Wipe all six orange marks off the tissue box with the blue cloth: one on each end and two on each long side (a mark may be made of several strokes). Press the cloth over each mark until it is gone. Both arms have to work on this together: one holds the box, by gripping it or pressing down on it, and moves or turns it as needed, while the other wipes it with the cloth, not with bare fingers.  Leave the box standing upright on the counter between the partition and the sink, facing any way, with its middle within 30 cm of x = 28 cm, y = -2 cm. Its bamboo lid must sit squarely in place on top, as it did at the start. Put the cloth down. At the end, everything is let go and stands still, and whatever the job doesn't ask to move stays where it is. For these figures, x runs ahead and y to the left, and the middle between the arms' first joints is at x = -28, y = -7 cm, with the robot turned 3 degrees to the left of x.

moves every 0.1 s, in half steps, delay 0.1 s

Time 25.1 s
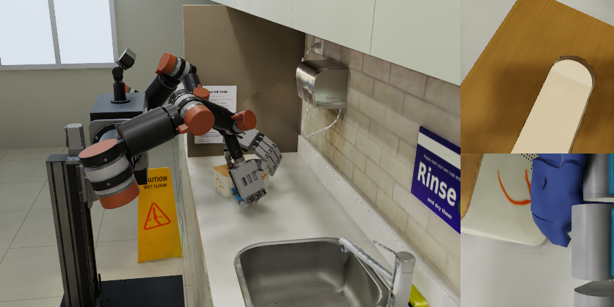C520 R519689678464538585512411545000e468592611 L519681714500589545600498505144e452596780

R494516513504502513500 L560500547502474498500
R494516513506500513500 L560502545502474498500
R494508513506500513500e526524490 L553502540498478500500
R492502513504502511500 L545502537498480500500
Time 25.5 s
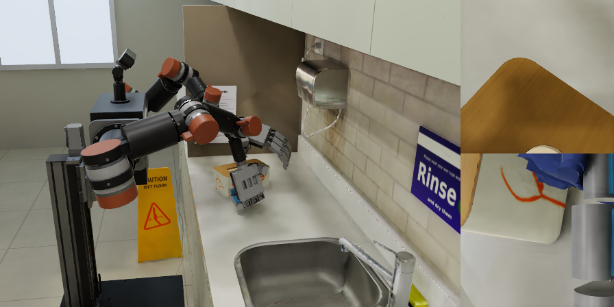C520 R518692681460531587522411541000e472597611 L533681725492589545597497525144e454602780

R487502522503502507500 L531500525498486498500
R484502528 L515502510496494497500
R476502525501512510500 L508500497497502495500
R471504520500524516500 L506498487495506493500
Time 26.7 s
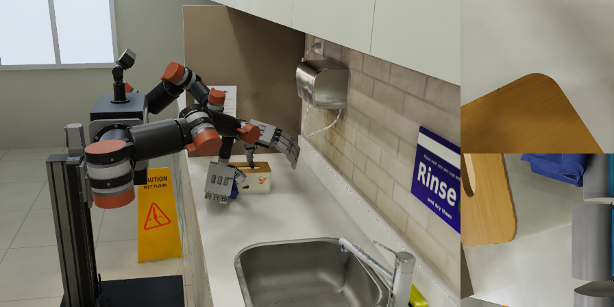C520 R500693690511519597574433505000e476605613 L539680718501591541598492516144e456607780

R469508518506538529500 L495500481500508498500
R469510520508538529500 L493500479500510498500
R471510522510538528500 L491500478498512500500
R470508524512536526500 L490500482498510500500
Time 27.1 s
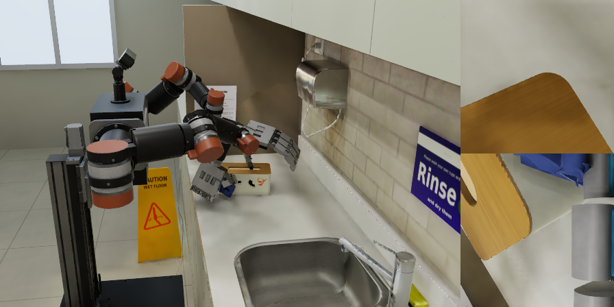C520 R493695694536519591584452477000e479609610 L538680713505591540599491509144e457607780

R472508528515538524500 L488500482500510500500
R473508530517540523500 L486500482500510500500
R477506535519538519500 L484500484500510498500
R478506537522540517500e506502489 L484500486500510498500
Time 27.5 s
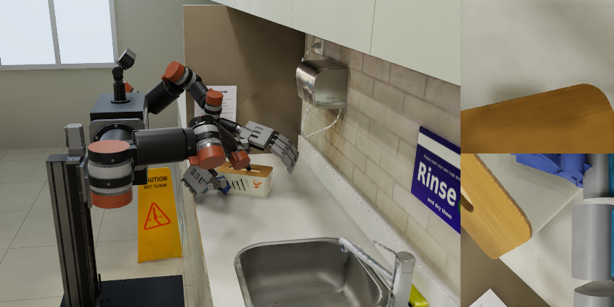C520 R488696702559515579579471446000e483611605 L535680710509591540599490501144e457607781

R482506540522540513500e503504496 L482498487498508500500
R488508541521542511500 L479498489498506500500
R491506547521542509500 L479500493500506498500
R495506550519542507500 L479500495
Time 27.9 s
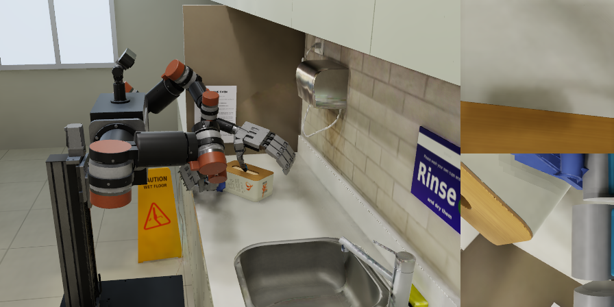C520 R486697712581508558559488420000e485619604 L531680708511591539599489496144e457606783

R497504550520544505500e510592512 L478498499498502500500e492482499
R501504551520544505500e504630513 L478498501e492480499
R488504527511526506500 L484500512500498498500
R476506500503508505500 L489500517500494498500
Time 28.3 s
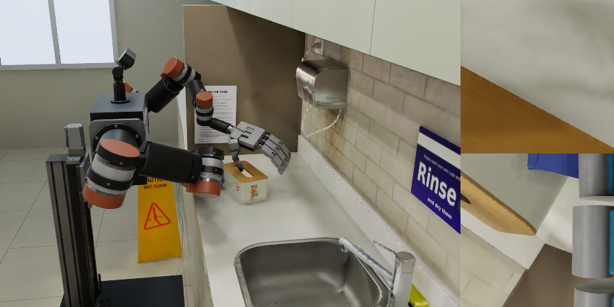C520 R486698721594505534534500406000e487636605 L526680708512592538599489496144e456603783

R477500491500498500500 L497500518500492498500
R478500485496492501500 L500500514500494500500
R484500486496492499500 L501500510500496500500e491486491
R488498488496494497500 L501498510500496500500e492486489
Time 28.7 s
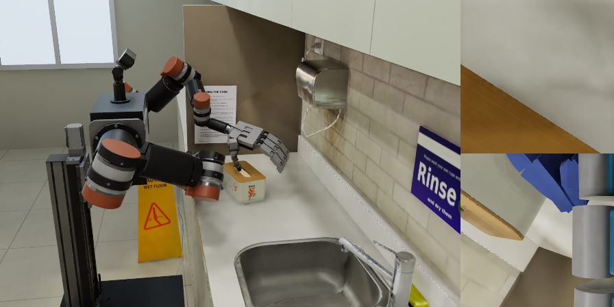C520 R481698718593506537538499407000e488637604 L526680711510592538599489501145e455603784

R493500493 L501498506
hold
hold
hold
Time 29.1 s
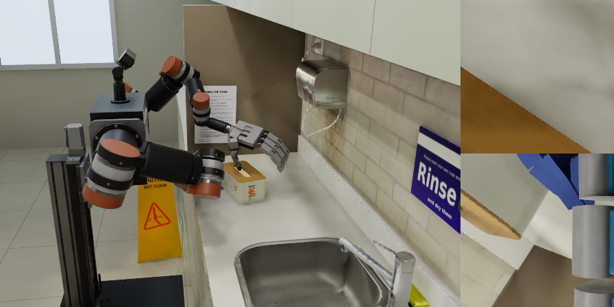C520 R480698717592505539539497408000e488636604 L526680712510592538599488502145e455601782

R509494483 L504502488
R515490466 L505504479
R526486445498500500500 L504506486
R532482430496500499500 L503506496
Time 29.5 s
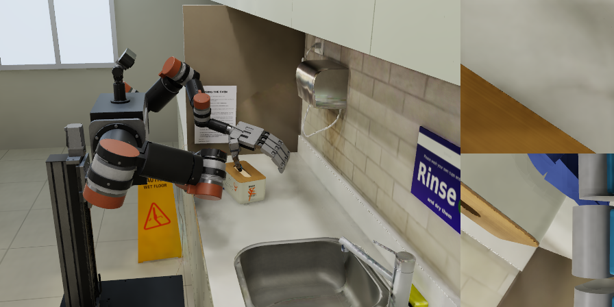C520 R483696710592506539539497408000e490633597 L527680709510592538599488502145e455602780

R540488423496500497500 L502506500
R544494422496500497500 L502508502
R546500420496500497500 L502508502
R548502418496500497500 L502506500
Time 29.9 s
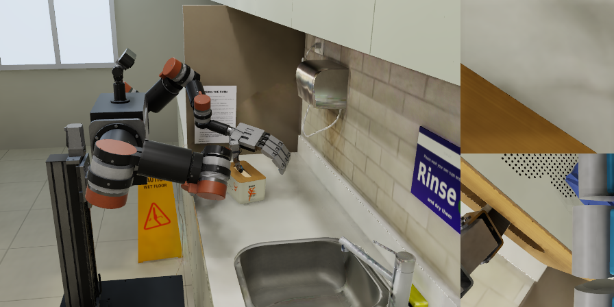C520 R492694693592505540540494408000e493626582 L527682710510592539599488502144e455603780

R545502428 L502506500
R539502441496500497500 L502508500
R532502460 L500506500
R527502480
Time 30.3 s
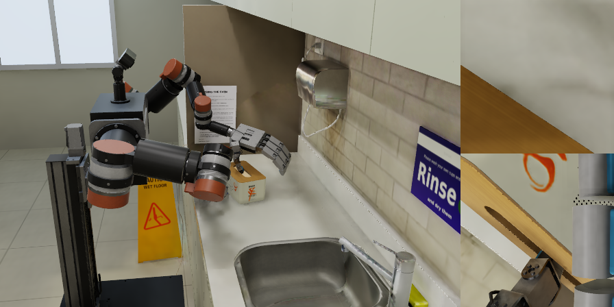C520 R500695681592505540540491409000e494621572 L528683710510592538599488502144e456604780

R515502492
R505500497
hold
hold
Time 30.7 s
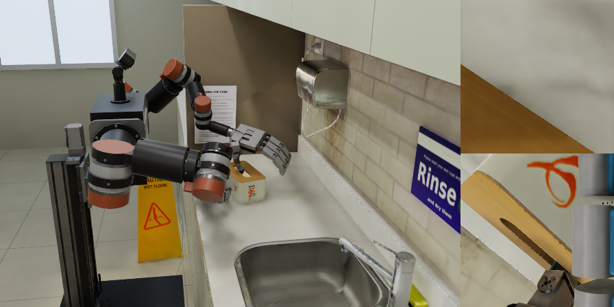C520 R502695680592505540540491409000e492616571 L528683710510592538599488502144e456604780

hold
R489488492497498506500
R478478485492496511500
R484472469476482511500
R490468458464468511500
R505464452461464502500
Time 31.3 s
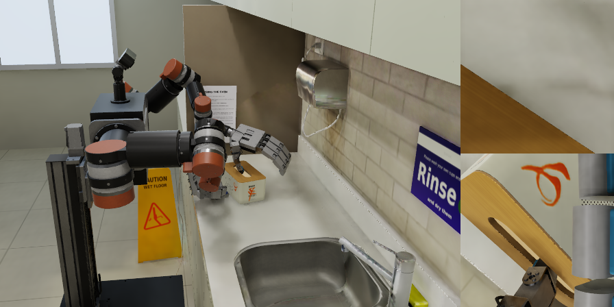C520 R497690673584523549553482417000e485600579 L528683710510592538599488502144e456604780

R504470456462462500500e426424590
R503476464466466499500e439454586
R503480468470470498500
R501486476478476499500
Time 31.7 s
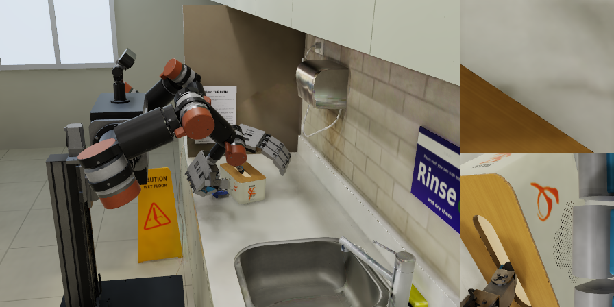C520 R497685665569538562573464441000e473586594 L528683710510592538599488502144e456604780

R501490482482480497500
R499494492490490499500e482498530
Re487496518
hold
